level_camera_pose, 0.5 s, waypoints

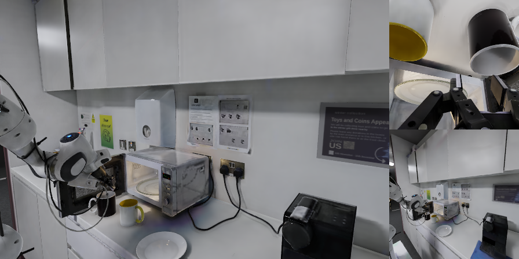R -410 422 1020, 18 81 56, -95 0 30, 44. Camera 579, 0 14 99, 100 0 0
R398605505518581556405500530044

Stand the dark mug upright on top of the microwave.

R399619511518581556405500530043
